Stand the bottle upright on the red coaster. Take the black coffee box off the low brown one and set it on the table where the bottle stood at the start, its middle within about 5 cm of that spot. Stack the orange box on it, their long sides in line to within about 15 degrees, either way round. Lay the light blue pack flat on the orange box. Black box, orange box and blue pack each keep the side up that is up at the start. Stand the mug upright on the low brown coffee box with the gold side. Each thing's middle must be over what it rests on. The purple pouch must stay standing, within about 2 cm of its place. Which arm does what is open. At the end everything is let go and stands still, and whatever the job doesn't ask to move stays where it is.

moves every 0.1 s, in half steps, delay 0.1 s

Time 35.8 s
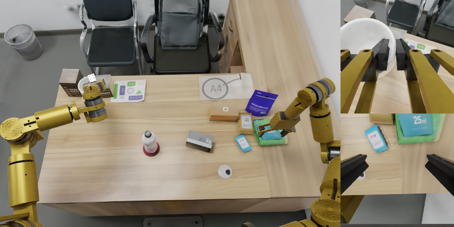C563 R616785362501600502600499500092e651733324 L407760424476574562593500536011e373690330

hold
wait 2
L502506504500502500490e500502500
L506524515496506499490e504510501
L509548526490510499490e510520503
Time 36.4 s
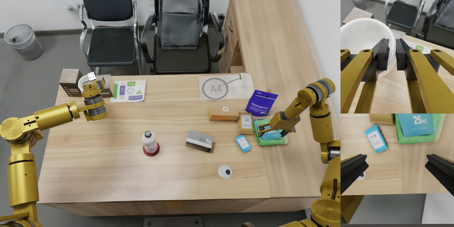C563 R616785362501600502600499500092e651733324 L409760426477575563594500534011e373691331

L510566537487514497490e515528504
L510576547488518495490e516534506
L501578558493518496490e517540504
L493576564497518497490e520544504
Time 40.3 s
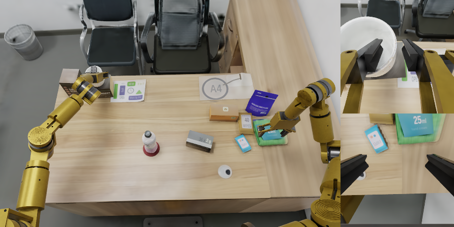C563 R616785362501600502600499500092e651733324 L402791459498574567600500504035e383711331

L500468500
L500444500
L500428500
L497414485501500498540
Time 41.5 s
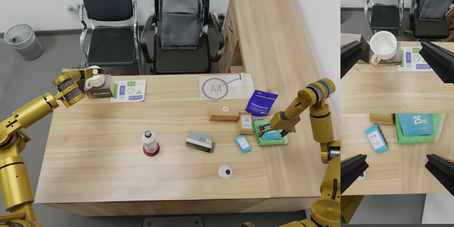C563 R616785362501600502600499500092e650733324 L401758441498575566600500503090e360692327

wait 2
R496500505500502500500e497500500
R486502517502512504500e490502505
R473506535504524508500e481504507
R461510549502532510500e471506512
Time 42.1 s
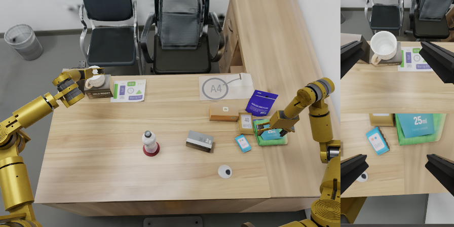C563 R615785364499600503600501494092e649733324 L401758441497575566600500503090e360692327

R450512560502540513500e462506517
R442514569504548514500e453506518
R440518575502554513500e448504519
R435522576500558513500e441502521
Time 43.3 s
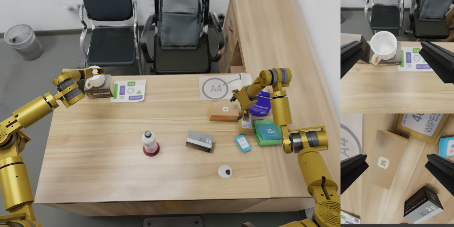C563 R582803406493599514524515404092e613732334 L401758441497575566600500503090e360692327

R457528516500532497500e445484503
R464524512500526497500e452484501
R468518507500520497500e462486502
R478512505500514497500e472490500
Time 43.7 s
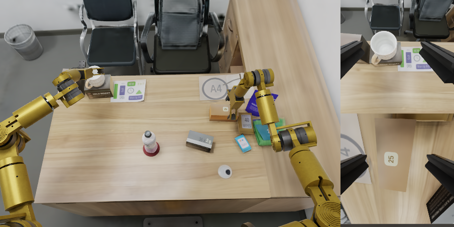C563 R575810410499599515500515401092e603729335 L401758441497575566600500503090e360692327

R486506501501506498500e486498498
R491502498e498504499
hold
hold
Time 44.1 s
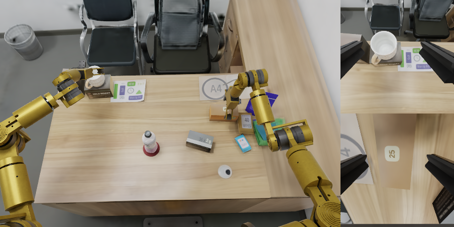C563 R573811411501599516496516401092e599728335 L401758441497575566600500503090e360692327

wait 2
R502508504
R499518507
R498522506
R497522503
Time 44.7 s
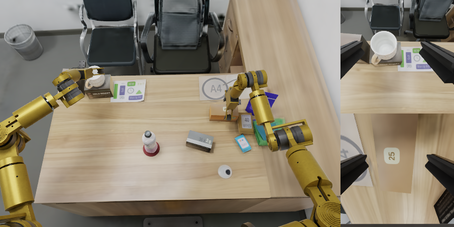C563 R573814411501599516496516401092e599727335 L401758441497575566600500503090e360692327

R500522503
R500522503
R499522502
R499524502
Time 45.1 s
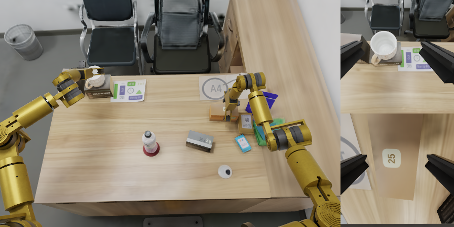C563 R573818412501599516496516401092e598727335 L401758441497575566600500503090e360692327

R502520501
R500514500
R499508502500502500488
R499506502500502500488
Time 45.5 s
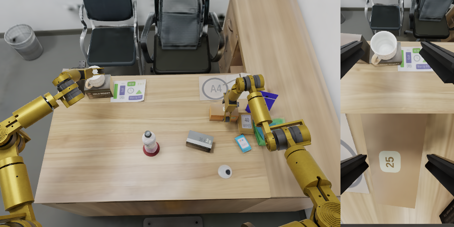C563 R573822413501599516496516401091e597727335 L401758441497575566600500503090e360692327

R499502502500500500468
R500500500500500500476
R500500500500500500486
R500500500500500500490
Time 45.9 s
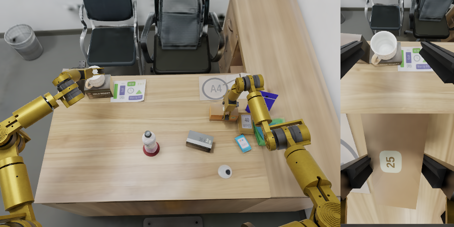C563 R573822413501599516495516401068e597726335 L401758441497575566600500503090e360692327

R500500500500500500490
R500500500500500500490
R500480500
R500462500
R494440495500504500490
R489426488500508500490
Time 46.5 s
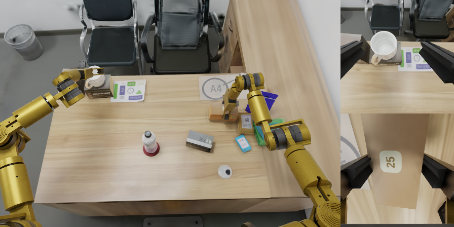C563 R572817412501599515495515401068e597726335 L401758441497575566600500503090e360692327

R479412482503508500490
R471404473503508500490
R471416473503506500490
R474428475502506501490
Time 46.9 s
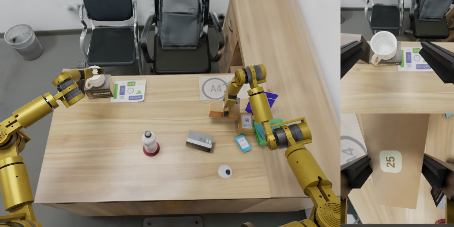C563 R568799406502599515488515402068e597725335 L401758441497575566600500503090e360692327

R482462487
R494490500
hold
hold
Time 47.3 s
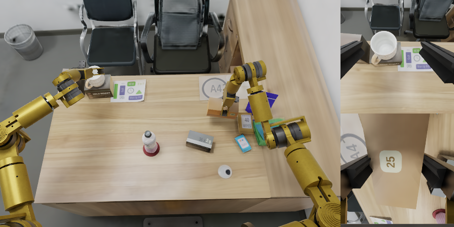C563 R566792404502599515486516402068e595724335 L401758441497575566600500503090e360692327

hold
R485506487500502497490e488508495
R453520453500506497490e469532481
R413534411500510497490e446560462
R391544379500512497490e433572446
R385538366499512502490e431572436
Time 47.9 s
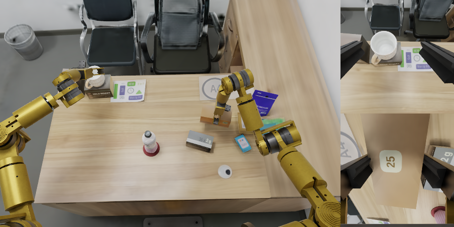C563 R554796391505599515478516404068e588731330 L401758441497575566600500503090e360692327

R403526379499512504490e441560440
R436516417500508506490e464538459
R473508464e487516481
R494502492
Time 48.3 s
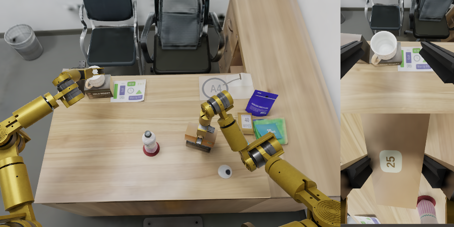C563 R537801370504599515470515406068e578741320 L401758441497575566600500503090e360692327

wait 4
R502502501
R500504500
R500506500
R500506500
R501504498
R501504498
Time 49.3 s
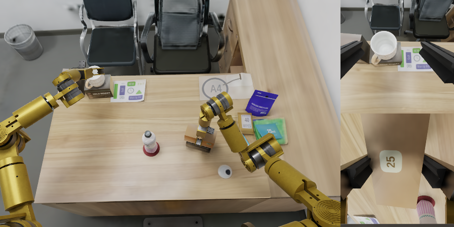C563 R536802370504599515470515406067e578742320 L401758441497575566600500503090e360692327

R500506500
R500506500
R500504500
R500506500
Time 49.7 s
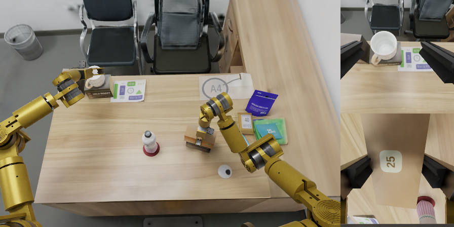C563 R536802370504599515470515406067e578742319 L401758441497575566600500503090e360692327

R500506500
R501504498
R500504500
R500506500
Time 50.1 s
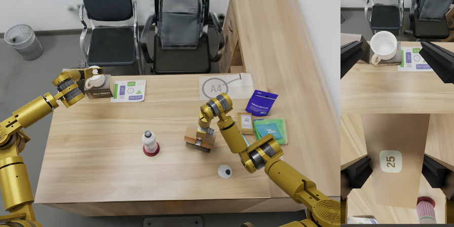C563 R536803370504599515470515406067e578743319 L401758441497575566600500503090e360692327

R500506500
R500506500
R501506498
R501506498
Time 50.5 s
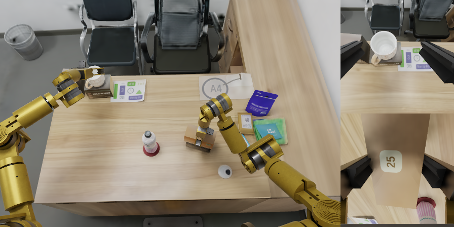C563 R536804370503599515470515406067e578743319 L401758441497575566600500503090e360692327

R500506500
R500504500
R500500500
hold
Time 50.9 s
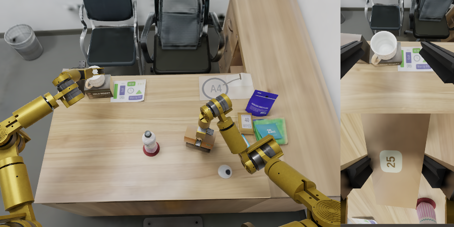C563 R536805370503599515470515406067e578744319 L401758441497575566600500503090e360692327

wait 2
R500500500500500500525
R500500500500500500525
R500500500500500500518
R500498500
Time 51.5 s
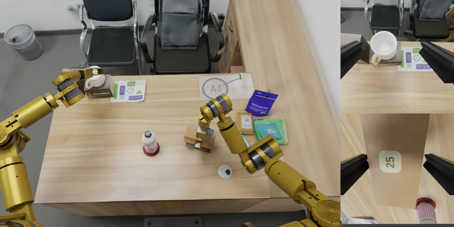C563 R536805370504599515470515406089e578744319 L401758441497575566600500503090e360692327

R500482497
R497466495
R497444495500502500500
R498428493500506500500
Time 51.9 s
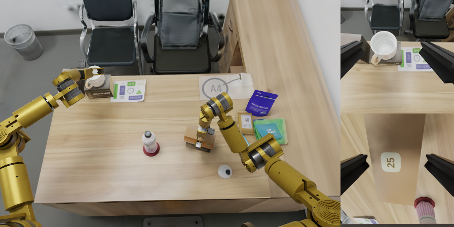C563 R537801369505599514470515406091e578742320 L401758441497575566600500503090e360692327

R519418496502518501500
R545416496502526501500
R554430501503524500500
R553446503503522500500
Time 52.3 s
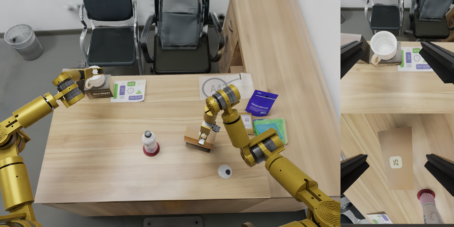C563 R543785366506599513457515411091e577735323 L401758441497575566600500503090e360692327

R530472505502512501500
R506492505
hold
hold
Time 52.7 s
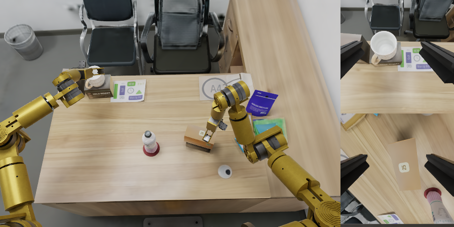C563 R548779367507599514450515415091e579734326 L401758441497575566600500503090e360692327

hold
R514508502499506502500e506510500
R545526506495518506500e519532493
R584550509492532509500e534556487
R612564503492542509500e544568482
R617564494493542505500e544562479
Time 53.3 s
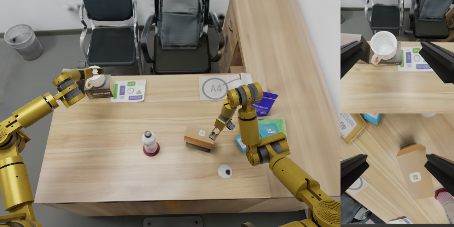C563 R560785369504599510435510424091e583740324 L401758441497575566600500503090e360692327

R584546490494528500500e530542483
R536520494497510500500e511516493
R507504498
hold
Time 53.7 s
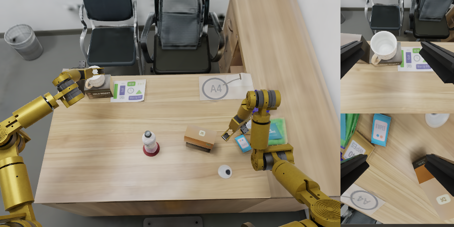C563 R575793368504600506424507436091e589748322 L401758441497575566600500503090e360692327

hold
hold
R509520502499504502500e507510495
R535572508493516505500e522536480
R570626507492528506500e541562461
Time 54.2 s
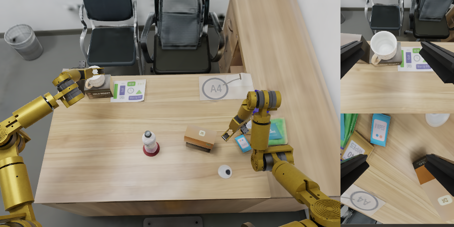C563 R576796369503600506422506438091e590750320 L401758441497575566600500503090e360692327

R595652496492534506500e552576447
R601644483492532504500e552566447
R575596480494522500500e537542463
R533540486496510499500e516518484
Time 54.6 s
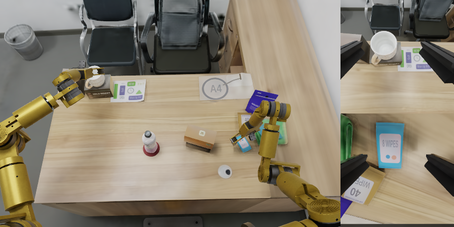C563 R594824369500600501410500457091e598762312 L401758441497575566600500503090e360692327

R507510495
hold
hold
hold
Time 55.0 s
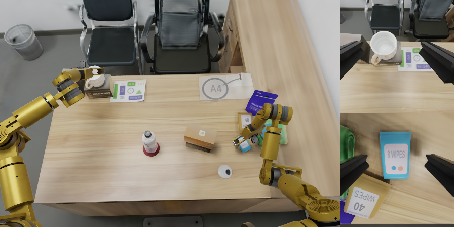C563 R596827368500600499409500459091e600764310 L401758441497575566600500503090e360692327

R502508504500498500490
R504516508502498501490
R502516504500500500487
R501516498498500499494
R500510500500498500486
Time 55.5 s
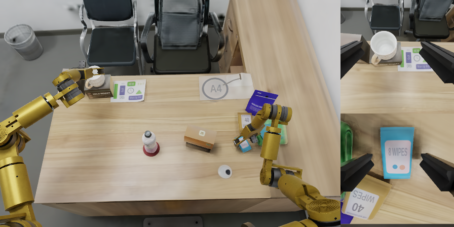C563 R596829370500600500409500459077e601764310 L401758441497575566600500503090e360692327

R500506500500500500489
R500504500500500500470
R498502499499500502476
R501500498500500500486
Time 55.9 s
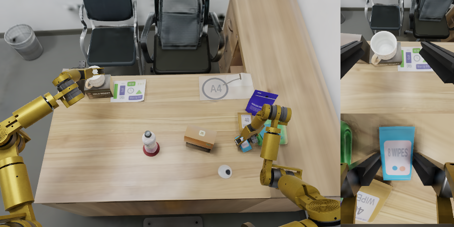C563 R597831370500600500409500459050e601765309 L401758441497575566600500503090e360692327

R500500500500500500494
R501502498500500500494
R500500500500500500494
R500482500500498500504
R500464500
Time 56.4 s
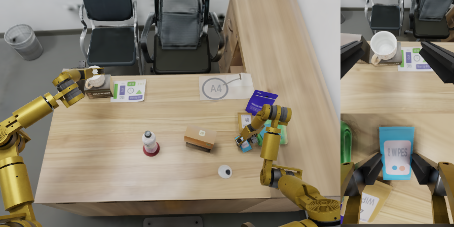C563 R597830369500600500409500458047e601764310 L401758441497575566600500503090e360692327

R495446503500492500500
R490430505500484500500
R481416507503480500500
R471408507503480500500e482458537
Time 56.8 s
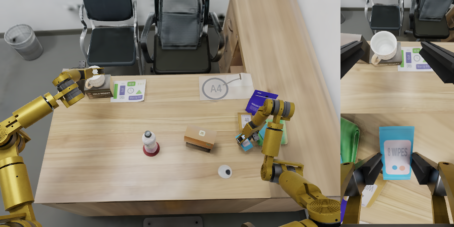C563 R595818369499600499413499451047e601760314 L401758441497575566600500503090e360692327

R462406507503478500500e475452539
R454406508502478501500
R454408508503478500500
R451410508503478500500
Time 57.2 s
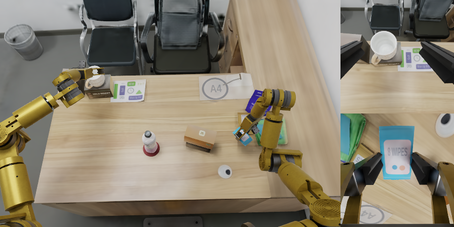C563 R587799369500600499422499437046e597750322 L401758441497575566600500503090e360692327

R455422507502480501500
R459432505502484501500
R478462505503492500500
R493488505
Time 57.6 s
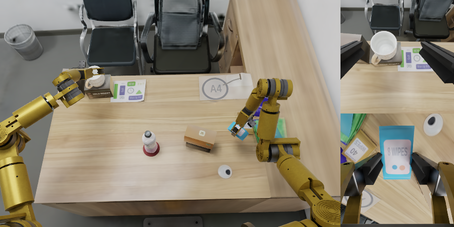C563 R578784370499600500431500427046e593740328 L401758441497575566600500503090e360692327

hold
hold
R482504503499494502500e488496498
R434512510499480502500e460486495
R380520509497466500500e428474486
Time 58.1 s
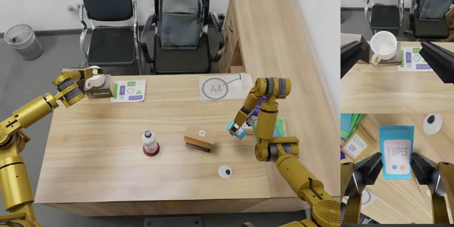C563 R575785370499600500435499424046e589738328 L401758441497575566600500503090e360692327

R343522500497456500500e407464479
R333518490500452500500e407460474
R354514481502458501500e421464473
R405508482500472500500e449476480
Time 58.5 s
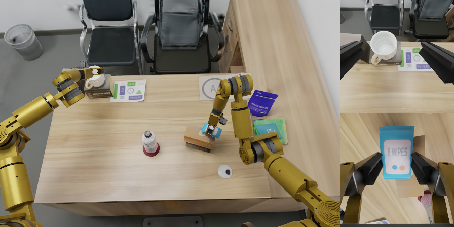C563 R544790371500600499461499408046e574732324 L401758441497575566600500503090e360692327

R461502490500488500500e478488492
R491498498
hold
hold
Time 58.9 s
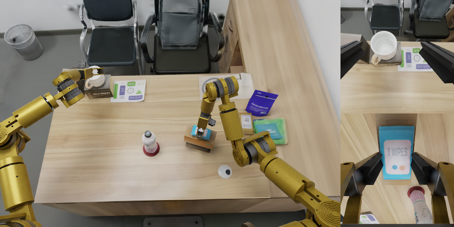C563 R535790369499600500470500405046e568729322 L401758441497575566600500503090e360692327

hold
R500502500
R500504500
R500504500
R500504500
R500504500
R501504498
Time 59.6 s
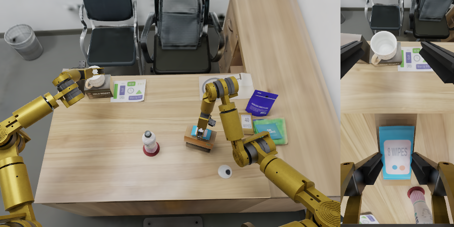C563 R535791369500600500470500405046e568730322 L401758441497575566600500503090e360692327

R500506500e513504506
R498504499e515502507
R504504501
R502504501
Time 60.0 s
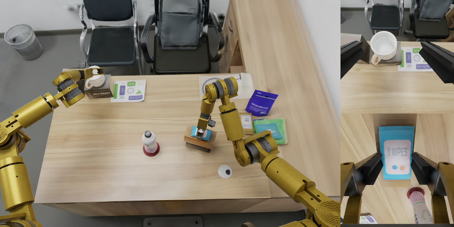C563 R535792369499600499470499405046e569730322 L401758441497575566600500503090e360692327

R500506500
R500506500
R500504500
R500504500
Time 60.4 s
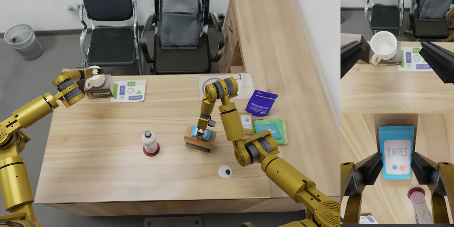C563 R535792369499600500470500405046e570731322 L401758441497575566600500503090e360692327

R500506500
R500504500e513502506
Re512500508
R506502502
